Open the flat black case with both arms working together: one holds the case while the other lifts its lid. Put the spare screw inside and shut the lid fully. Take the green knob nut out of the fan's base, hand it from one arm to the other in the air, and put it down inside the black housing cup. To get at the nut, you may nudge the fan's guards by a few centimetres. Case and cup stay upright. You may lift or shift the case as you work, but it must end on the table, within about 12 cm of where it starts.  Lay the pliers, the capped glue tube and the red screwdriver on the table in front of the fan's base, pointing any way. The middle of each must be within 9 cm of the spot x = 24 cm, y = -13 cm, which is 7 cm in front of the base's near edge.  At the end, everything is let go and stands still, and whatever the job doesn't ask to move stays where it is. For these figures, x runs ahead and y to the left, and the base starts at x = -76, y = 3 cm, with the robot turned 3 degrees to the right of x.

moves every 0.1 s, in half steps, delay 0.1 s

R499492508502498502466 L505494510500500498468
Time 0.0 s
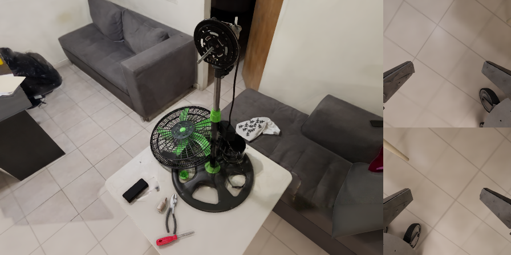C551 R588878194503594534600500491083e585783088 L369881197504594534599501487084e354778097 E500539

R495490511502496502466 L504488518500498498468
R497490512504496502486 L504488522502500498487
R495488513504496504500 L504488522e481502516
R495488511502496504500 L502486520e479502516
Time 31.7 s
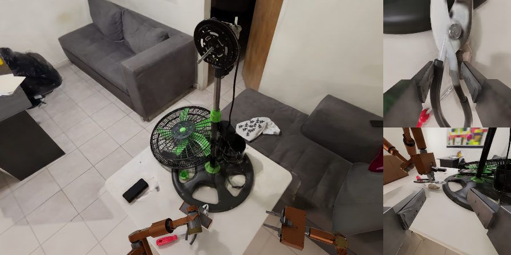C551 R580752319410521539539499592050e659775217 L513785320512599512574499433031e434764299 E500560

L545498468502520500500e528488499
L508500495
hold
hold
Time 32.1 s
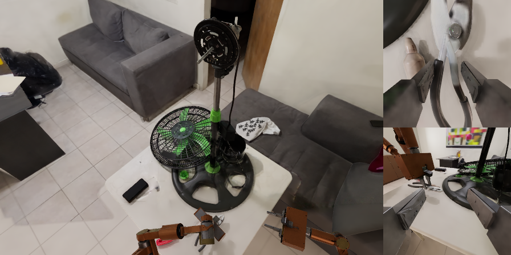C551 R580752318410521539540499592050e659775216 L519785316513599512568500426031e440762299 E500560

hold
L500520500e493506495
L500558500e480520486
L498566500e476522482
L498536498e489512491
L500508498
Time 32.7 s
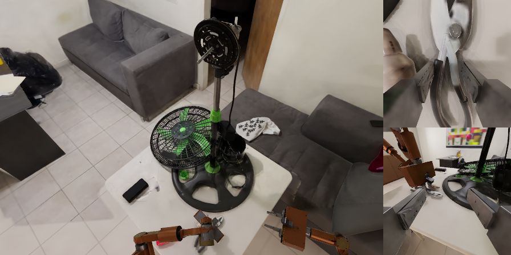C551 R580752318410521539540499592050e659775216 L519795316512599512568500427031e438764297 E500560

hold
hold
hold
L500500500500500500516
L500500500500500500516
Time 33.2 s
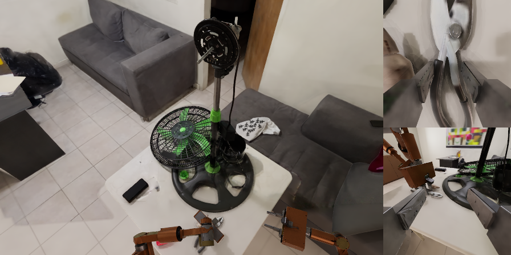C551 R580752318410521539540499592050e659775216 L519795316512599512568500426041e437764297 E500560

L500500500500500500505
hold
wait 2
L500450500
L500402500
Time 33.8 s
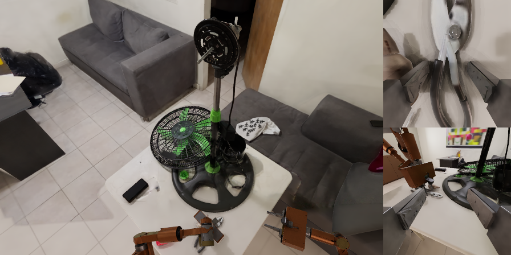C551 R580752318410521539540499592050e659775216 L518791316512599512568500426046e438763298 E500560

L502434502
L502482502e502486518
Le495494513
hold
